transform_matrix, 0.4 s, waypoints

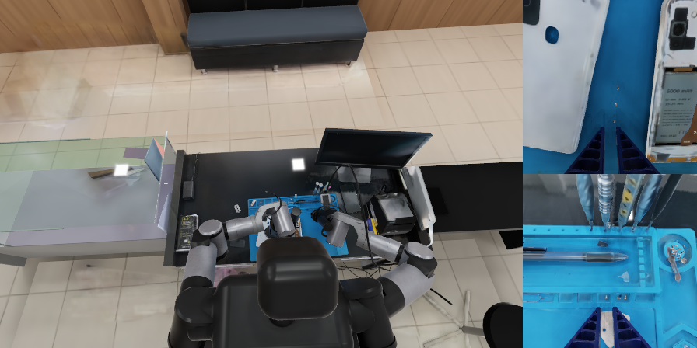R 410 -260 30, 59 1 -81, 4 -100 1, 12. L 288 -44 27, 0 0 -100, 0 -100 0, 12. Camera 30 36 1225, 45 -1 -89, -5 -100 -1
right matrix: 0.807 0.039 0.589 0.410 0.040 -0.999 0.011 -0.260 0.589 0.014 -0.808 0.030; gripper: 0.012
left matrix: 1.000 -0.002 -0.002 0.288 -0.002 -1.000 -0.002 -0.044 -0.002 0.002 -1.000 0.027; gripper: 0.012

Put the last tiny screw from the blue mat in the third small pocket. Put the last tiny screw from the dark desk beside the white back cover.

right matrix: 0.852 0.385 0.354 0.362 0.384 -0.920 0.077 -0.249 0.355 0.070 -0.932 0.042; gripper: 0.013
left matrix: 1.000 -0.005 0.006 0.324 -0.005 -1.000 0.007 0.041 0.006 -0.007 -1.000 0.047; gripper: 0.013
